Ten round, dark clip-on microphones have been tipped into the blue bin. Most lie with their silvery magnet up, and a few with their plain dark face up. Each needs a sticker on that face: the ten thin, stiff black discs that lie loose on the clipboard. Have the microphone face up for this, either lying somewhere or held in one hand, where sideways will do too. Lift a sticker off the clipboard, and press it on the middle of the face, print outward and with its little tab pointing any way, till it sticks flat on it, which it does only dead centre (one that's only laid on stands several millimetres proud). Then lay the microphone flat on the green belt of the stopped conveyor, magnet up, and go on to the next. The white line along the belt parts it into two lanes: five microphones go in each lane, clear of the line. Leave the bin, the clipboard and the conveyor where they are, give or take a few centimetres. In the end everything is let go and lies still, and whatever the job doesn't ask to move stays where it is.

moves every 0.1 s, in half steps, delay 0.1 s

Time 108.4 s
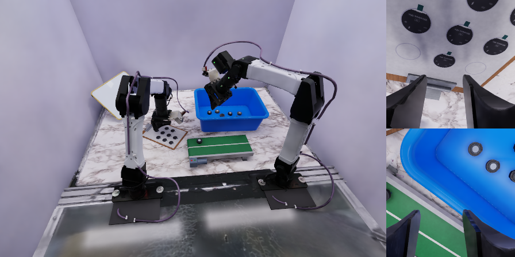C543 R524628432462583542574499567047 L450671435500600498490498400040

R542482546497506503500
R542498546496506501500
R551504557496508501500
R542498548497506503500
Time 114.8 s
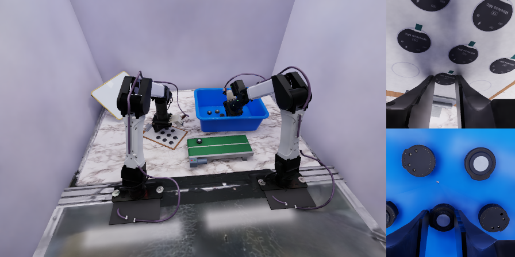C543 R551674461476583551591501542029 L450677435500600499490499400023

R500500500500500500488 L500510497
R500500500500500500488 L500510497
L500510497497502500489
L499510498497502500489
L500510497497502500491
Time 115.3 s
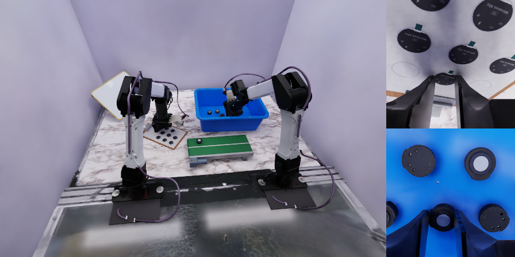C543 R551674461476583551591501542029 L450677435500600499490499400022

L500510497497502500491
L500510497497502500491
L500510497
L500510497
L500510497
L500510497
L500510497
L500510497
L500510497
L500510497
L500510497
L500510497
L500510497
L500510497
L500510497
R500482500 L500496497
R500466500 L500480497
R493436495498502510490 L505448496498500494490
R487406487495502519490 L511418494498500488490
R475384482493506536490 L525394493500500474490
R467368478493510549490 L537378485501498460490
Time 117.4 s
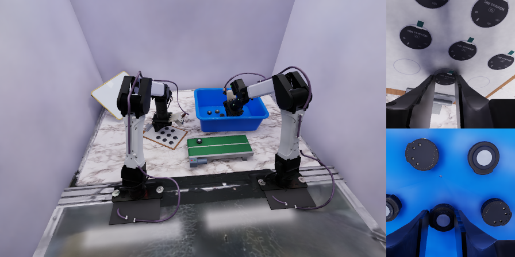C543 R550670459473584547591505542029 L451673435503600497491497400022

R461370475491512559490 L545374476504498451490
R456382468486512563490 L551372471504498445490
R453394464485510564490 L557376472505498442490
R450398461484510567490 L561384471505498439490
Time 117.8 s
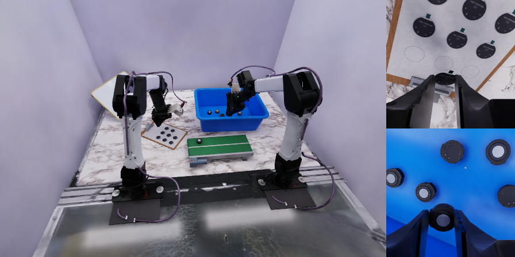C543 R547658456459578546589526537029 L456663434522598497493498400022

R449398459484510567490 L564390471505498439490
R449402456484510567490 L564390468504498438490
R449406456484510567490 L567386471507498438490
R449408459486510568490 L565384473508498437490
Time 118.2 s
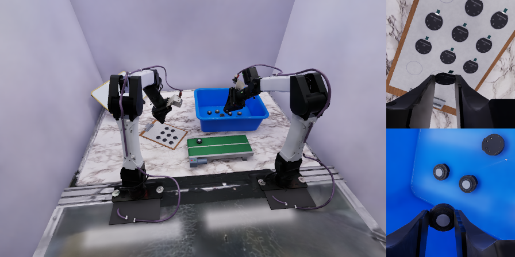C543 R541648451439567543579555527029 L463654430549587496496497400022

R449406459489510568490 L565382473510498436490
R447404460489510568490 L567382471510498436490
R446402462491510569490 L566384470508498434490
R444400463491508569490 L568386466508498434490
